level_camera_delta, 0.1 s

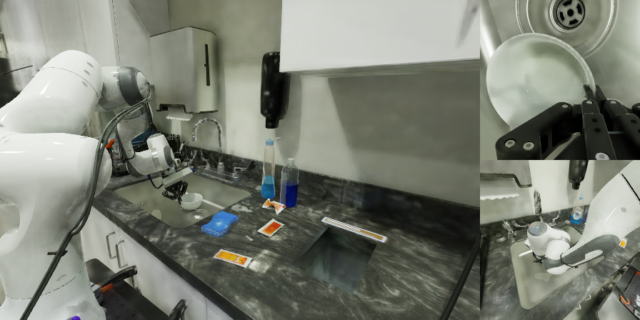R -295 505 1064, 21 97 14, -79 25 -56, 6. Camera 404, 0 27 96, 100 0 0

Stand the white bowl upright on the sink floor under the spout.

R503510502501499500494
